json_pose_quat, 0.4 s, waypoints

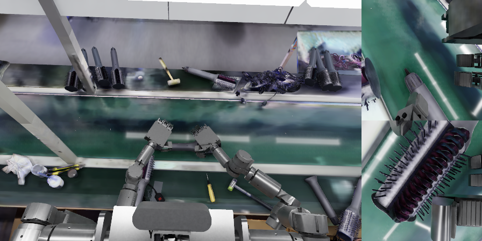R 496 -140 39, -3 -10 -99, -100 -4 3, 109, tips -59 -33 151, -93 -155 147, -70 -178 144, -6 -90 63. L 500 86 100, -2 16 -99, 100 2 -1, 61, tips -57 77 133, -68 143 127, -47 172 130, -11 105 33. Camera -14 -9 1227, 48 -1 -87, 3 -100 2
{"right": {"position": [0.496, -0.140, 0.039], "rotation": [0.047, 0.720, -0.691, 0.025], "gripper": 0.109, "thumb": [-0.059, -0.033, 0.151], "index": [-0.093, -0.155, 0.147], "middle": [-0.070, -0.178, 0.144], "ring": [-0.006, -0.090, 0.063]}, "left": {"position": [0.500, 0.086, 0.100], "rotation": [0.060, -0.699, -0.711, -0.050], "gripper": 0.061, "thumb": [-0.057, 0.077, 0.133], "index": [-0.068, 0.143, 0.127], "middle": [-0.047, 0.172, 0.130], "ring": [-0.011, 0.105, 0.033]}}

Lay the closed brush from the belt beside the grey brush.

{"right": {"position": [0.497, -0.127, 0.038], "rotation": [0.054, 0.716, -0.696, 0.028], "gripper": 0.110, "thumb": [-0.059, -0.034, 0.151], "middle": [-0.070, -0.177, 0.144]}, "left": {"position": [0.500, 0.111, 0.107], "rotation": [0.061, -0.699, -0.711, -0.051], "gripper": 0.062}}
